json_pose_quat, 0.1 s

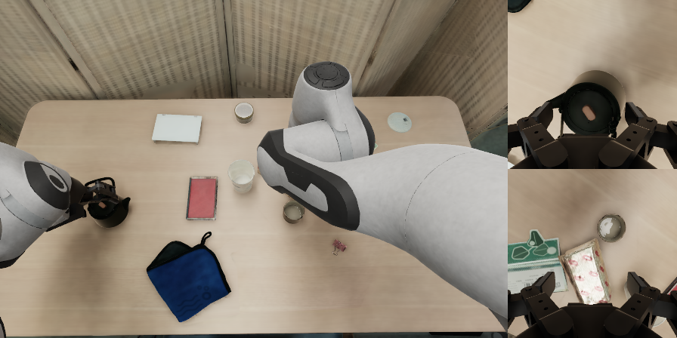R 522 -144 163, 0 0 -100, -50 87 0, 85. L 479 367 75, 6 -20 -98, -28 94 -21, 85. Camera 185 -21 878, 43 -2 -90, -5 -100 0
{"right": {"position": [0.522, -0.144, 0.163], "rotation": [0.001, -0.258, 0.966, 0.001], "gripper": 0.085}, "left": {"position": [0.479, 0.367, 0.075], "rotation": [0.016, -0.145, 0.984, -0.105], "gripper": 0.085}}

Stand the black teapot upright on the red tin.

{"right": {"rotation": [0.002, -0.257, 0.966, 0.001]}, "left": {"position": [0.484, 0.370, 0.064], "rotation": [0.017, -0.141, 0.984, -0.103]}}
